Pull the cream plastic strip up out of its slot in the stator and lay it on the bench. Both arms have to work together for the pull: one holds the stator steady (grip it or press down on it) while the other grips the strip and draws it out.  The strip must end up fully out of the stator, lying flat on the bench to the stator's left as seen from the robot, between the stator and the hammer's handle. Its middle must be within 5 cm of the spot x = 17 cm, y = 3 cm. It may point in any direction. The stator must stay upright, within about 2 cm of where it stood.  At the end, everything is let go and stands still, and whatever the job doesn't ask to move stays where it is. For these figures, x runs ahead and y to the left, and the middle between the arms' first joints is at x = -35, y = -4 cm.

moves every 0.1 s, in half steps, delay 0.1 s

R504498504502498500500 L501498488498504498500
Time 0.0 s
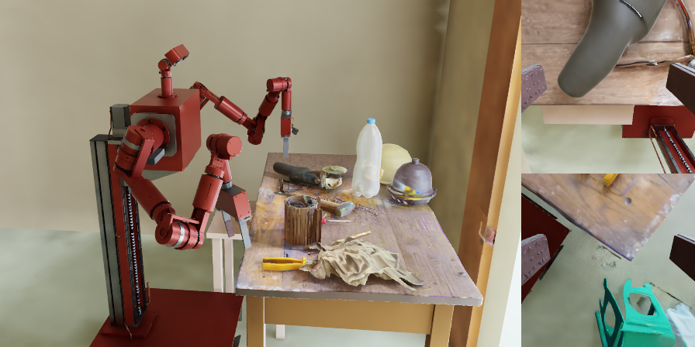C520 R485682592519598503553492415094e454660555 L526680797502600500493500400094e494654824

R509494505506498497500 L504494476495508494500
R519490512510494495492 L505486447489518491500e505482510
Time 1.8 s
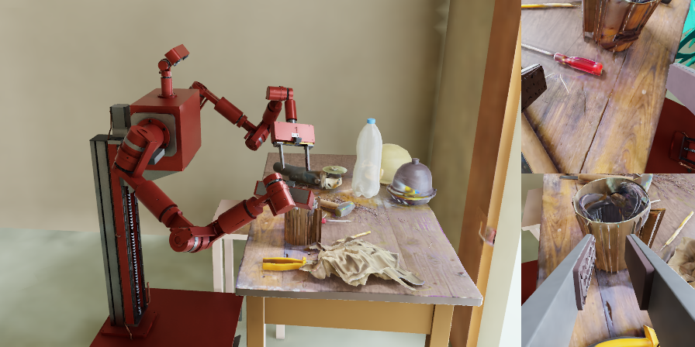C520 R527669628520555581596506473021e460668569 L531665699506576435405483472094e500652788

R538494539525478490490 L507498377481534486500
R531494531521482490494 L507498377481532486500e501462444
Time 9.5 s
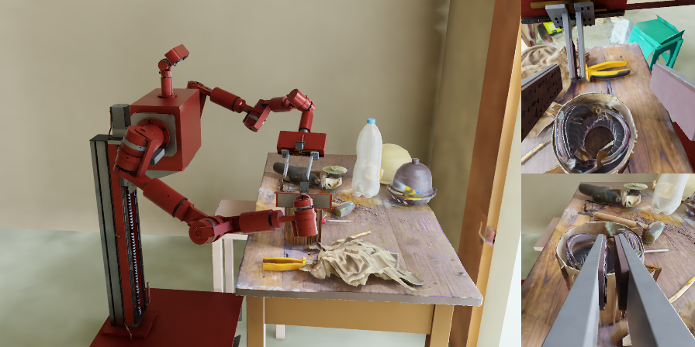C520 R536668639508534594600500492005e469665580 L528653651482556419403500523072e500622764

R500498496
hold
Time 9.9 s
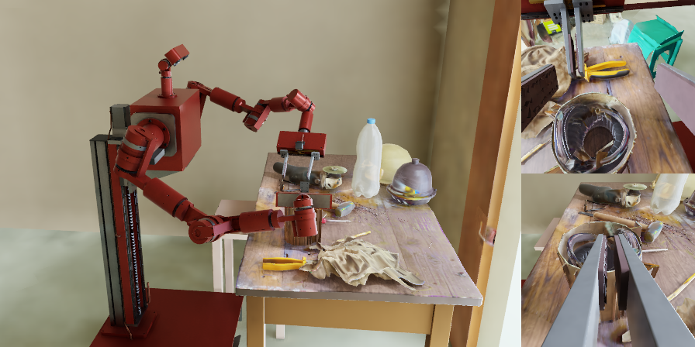C520 R536667638508534594600500492005e469664579 L528654651481556419403500523076e500622764

hold
hold
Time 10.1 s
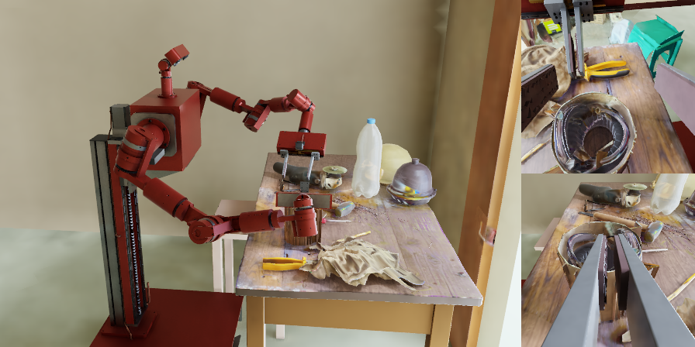C520 R536667638508534594600500492005e469664579 L528654651481556419403500522076e500622764

R500500502498504504500 L498502504498494500500
R500498502499510506500 L497504506494490499500
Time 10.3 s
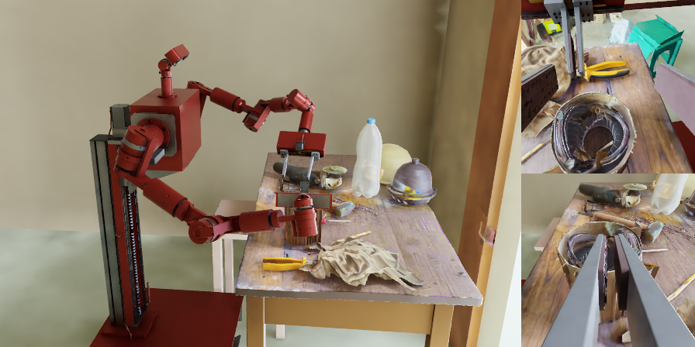C520 R536667638508535593600501491005e468665579 L527653650482555418402500521076e501624766

R499496506497520512500 L494516519488478497483
R499498510496530520500 L488520527482466496483
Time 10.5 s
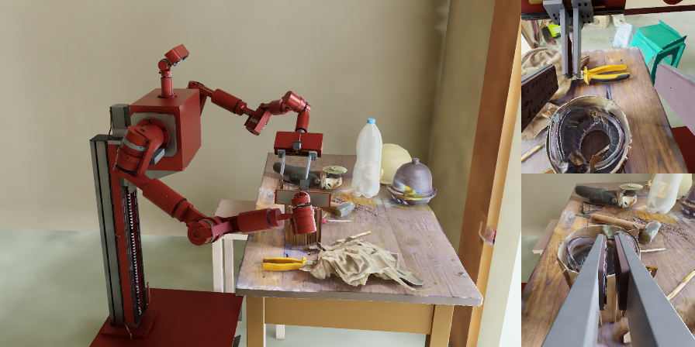C520 R536666639512535593599503486005e467666579 L526653651487552416401501516071e502629771

R499496512494538525505 L483528538477458494474e485640596
R499496514492544527505 L482528540473454494479e445678559
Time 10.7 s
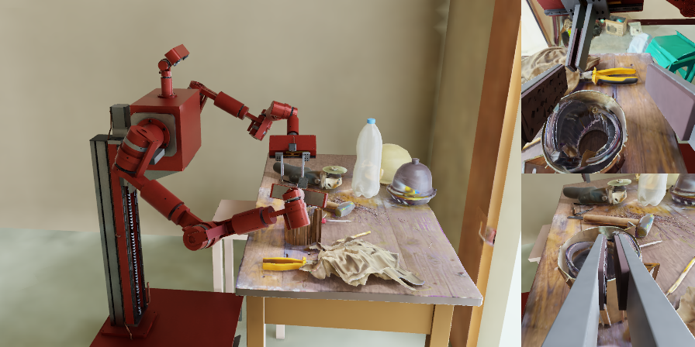C520 R536665640520538590596512474006e464670579 L525656654499547412400503502055e503639782

R499496514492546527505 L482526542469448493474e402704525
R499496514492548527500 L480522544467444493480e357708491
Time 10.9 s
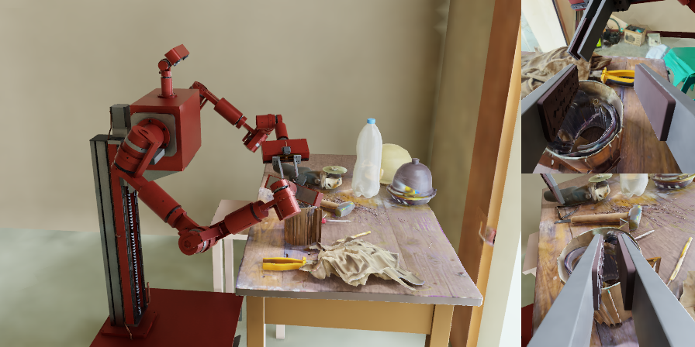C520 R536665641531544585588521457010e461673579 L524658657514539409401505486037e497657786

R499496514492546527505 L485526538469448495479e334680469
R499494514495546529500 L489526531472454497485e327640458
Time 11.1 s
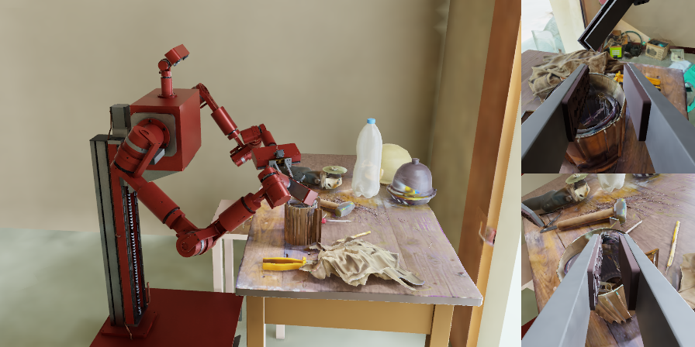C520 R536664642541550577576529441014e460674580 L522660662532528410405505468021e483675786

R497498514495546529506 L499538506482468500491
R498500516492546527505 L509542487488478499495
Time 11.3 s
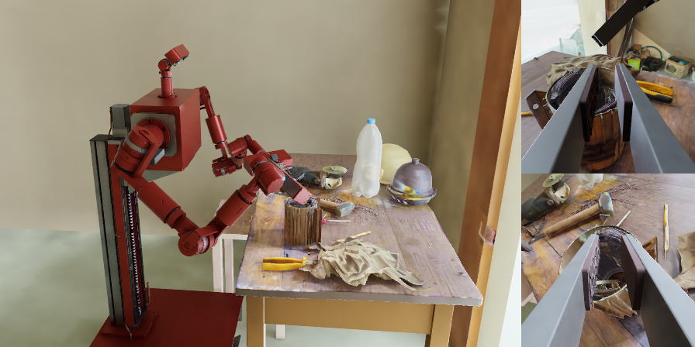C520 R535664644549558565556537426019e462673582 L521665663548519414412502452009e464689780

R498506518490546527508e541480552 L512540483492484499500
R496510518492544527507e544478564 L512538483494486499500
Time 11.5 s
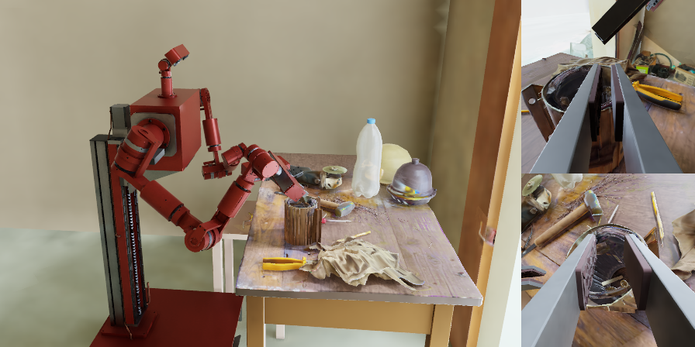C520 R535665645552564557542539418023e465672585 L522668662552516416415501448006e457692777

R494512521495546529509 L507526489496492498500
R494512521493546529506 L500520496
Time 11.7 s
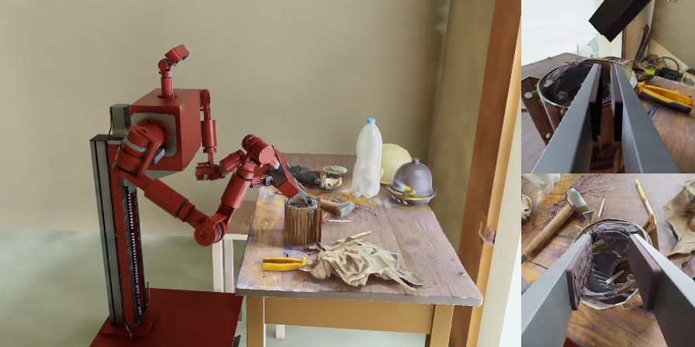C520 R534666647553571546523540411029e469670592 L523671660556514418417500444006e452694775

R496510520493546529508 L500516500
R496510518493546529506 L500516500
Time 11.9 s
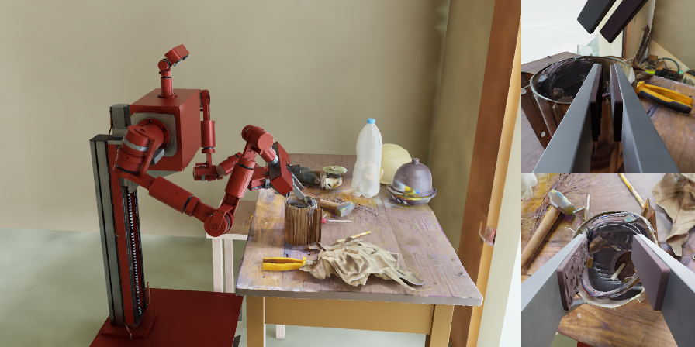C520 R534667649553578535502539408035e474666598 L523672660556513418417500444006e450694774

R494510521493544529508e528462586 L502510500
R492510521493544529506e520462588
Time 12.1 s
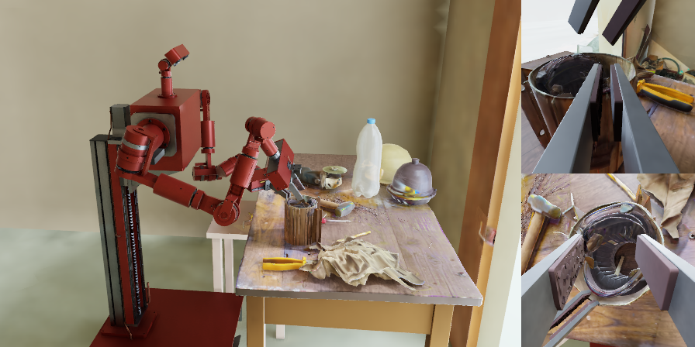C520 R533669651547586520477534409043e478660608 L523674659556513418417500444006e449695774

R492508521494540525507
R496506516494534521505
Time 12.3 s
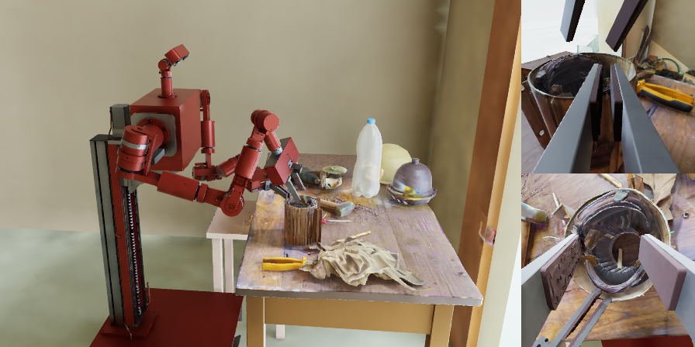C520 R532670653542589514464531412046e479658615 L523674659556513418417500444006e449695774

R497504510497522514500
R495504509499514508500 Le511498507
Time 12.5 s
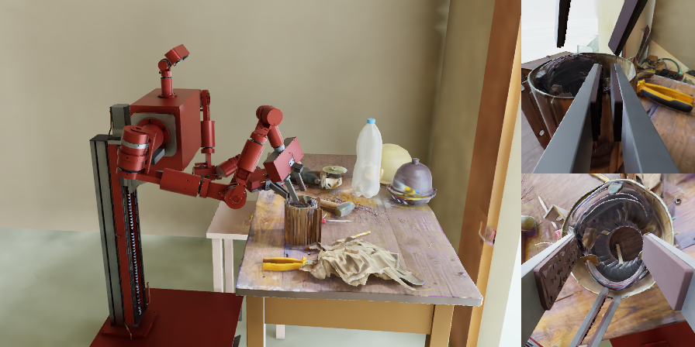C520 R532671654537593507452526416049e480655621 L523674659556513418417500444006e449695774

R498502504498506504500 Le511498507
hold
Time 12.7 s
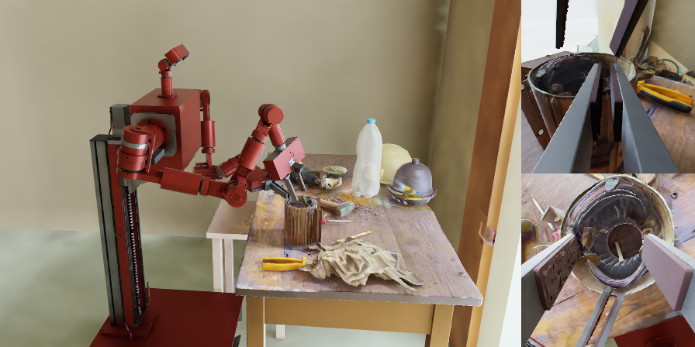C520 R532671654536593505448525418049e479654624 L523674660556513418417499444006e450695775

hold
hold
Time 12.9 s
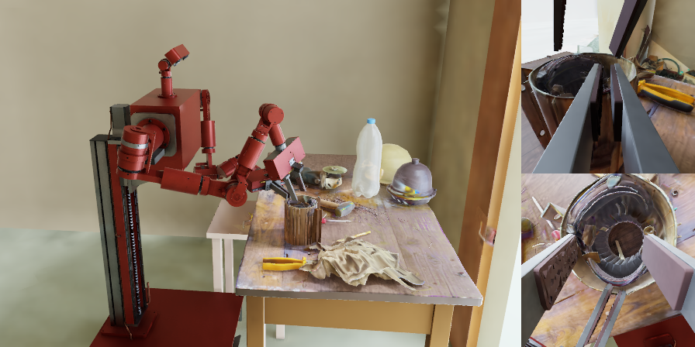C520 R532671655535593505448524418049e479654625 L523674660556513418417500444006e450694775

hold
R502512500500500504486
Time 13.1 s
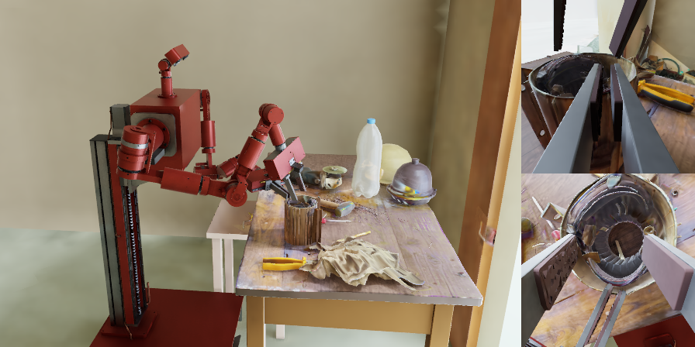C520 R532671655535593505448524418049e479654625 L523674660556513418417500444006e450694775

R506524501501498510486 L500502500
R508540503503496516476 L500504500
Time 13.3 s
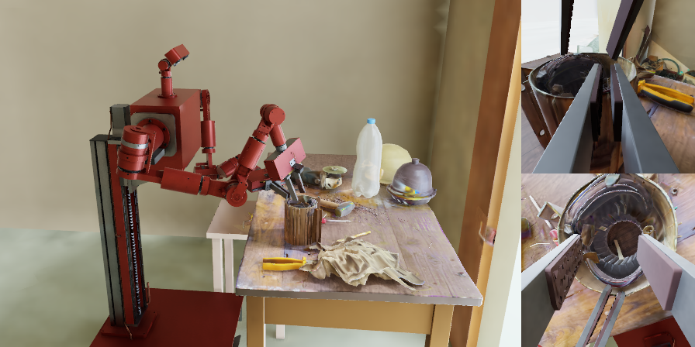C520 R532673655533594505447523418039e479654625 L523674660556513418417500444006e450694775

R511550505504496520480 L500504500
R506552503502496522491 L500504500
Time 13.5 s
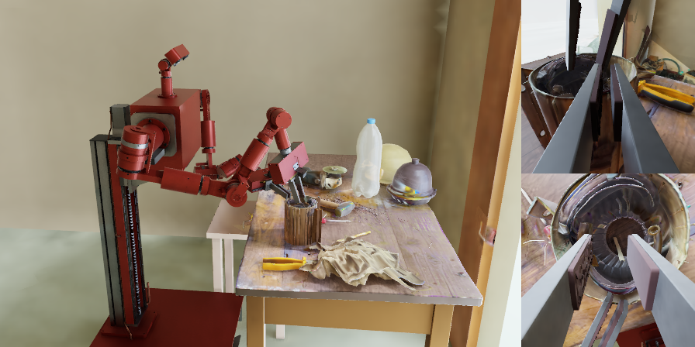C520 R533677655527596507447521418023e479654625 L523674660556512418417501444006e450695775

R504550504502496522500 L500506500
R502544502501498516500 L500504500
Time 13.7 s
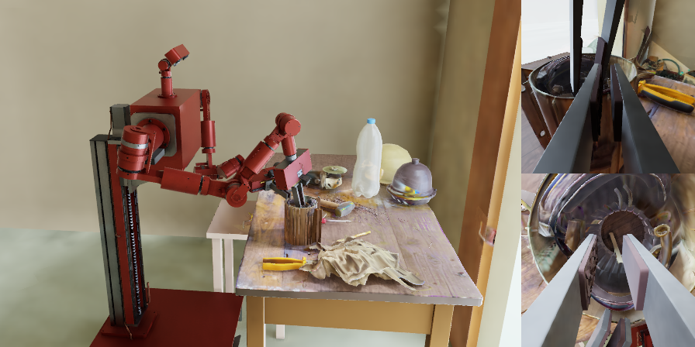C520 R533683655518598508447516417018e479654625 L523674660556512418417500444006e450695775

R500540502501500512500
R500536502503500508500
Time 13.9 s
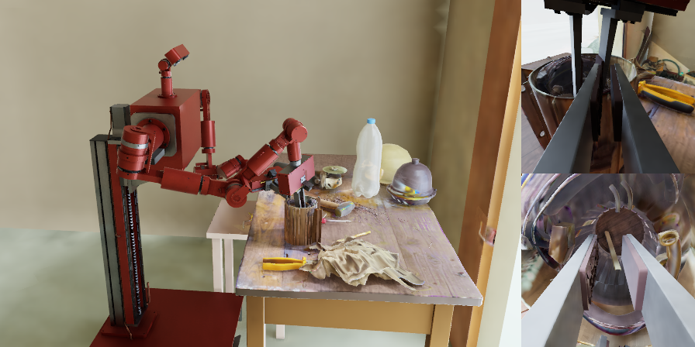C520 R534687655513599508446514417018e479654626 L523674659556512418417500444006e450695775

R500532502503498506500
R500532500
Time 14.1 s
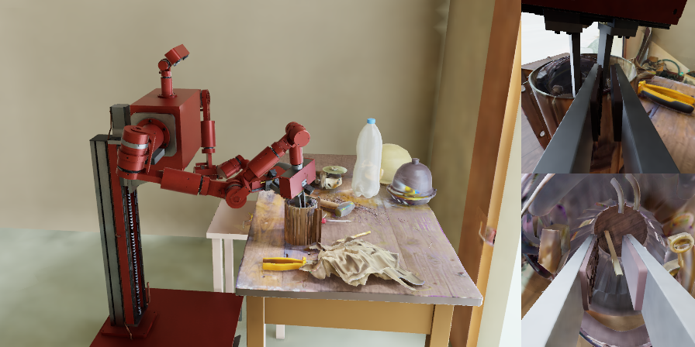C520 R534690656511599509446513417017e479654626 L523674659556512418417500444006e450695775

R500532500500500504500
R500530500
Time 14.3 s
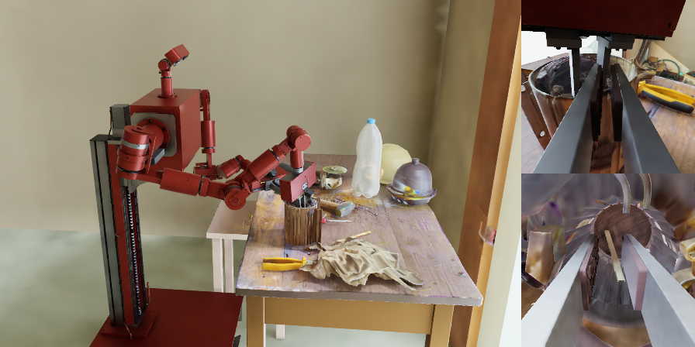C520 R534694656509599510446513417017e478656626 L523674659556512418417500444006e450695775

R500524502500500504500
R500514502
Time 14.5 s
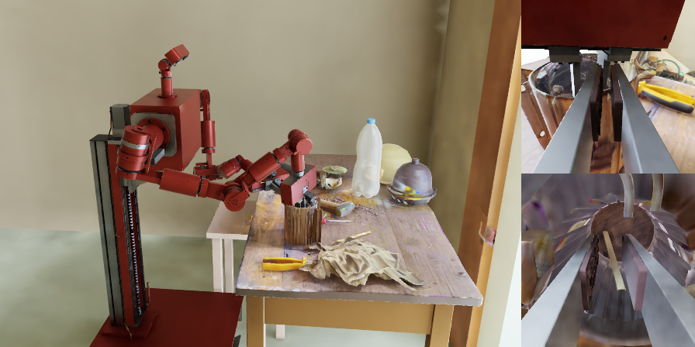C520 R534696656508599510446513417017e478656626 L523674659556512418417500444006e450695775

hold
hold
